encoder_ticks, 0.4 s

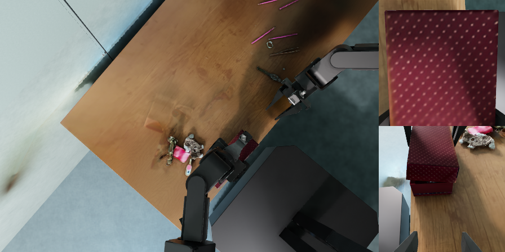R joints -51 58 84 -85 -40 43 -11, 375 -197 80, 12 86 -50, 99 -13 0, 36. L joints 50 -17 -72 76 61 -39 -67, 380 -25 52, -19 -40 -90, -98 6 18, 69. Camera 482 59 981, 6 -7 -100, -76 -65 0
1473,2704,3001,1085,1596,2536,1924,36,2620,1853,1223,2914,2743,1599,1283,69

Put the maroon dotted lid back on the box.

1473,2704,3001,1085,1596,2536,1924,35,2613,1856,1217,2937,2715,1617,1284,64
